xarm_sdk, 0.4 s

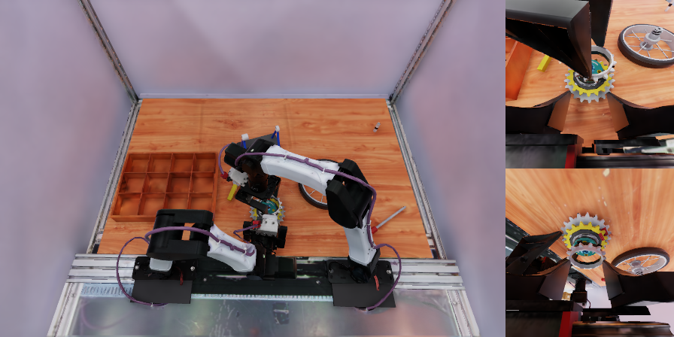R 194 -21 92, -3 -1 -100, 90 -43 -2, 69. L 139 -12 41, 96 -10 -25, -11 -99 -1, 79. Camera -181 8 936, 51 3 -86, 2 -100 -2
right.set_servo_cartesian([194.2, -20.5, 92.1, -178.8, 1.2, 64.3])
right.set_gripper_position(660)
left.set_servo_cartesian([139.1, -11.9, 41.4, -177.0, -75.6, -9.0])
left.set_gripper_position(760)

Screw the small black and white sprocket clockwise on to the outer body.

right.set_servo_cartesian([194.2, -20.5, 92.1, -178.8, 1.3, 64.4])
right.set_gripper_position(271)
left.set_servo_cartesian([138.1, -13.5, 32.0, -175.4, -75.8, -10.7])
left.set_gripper_position(761)
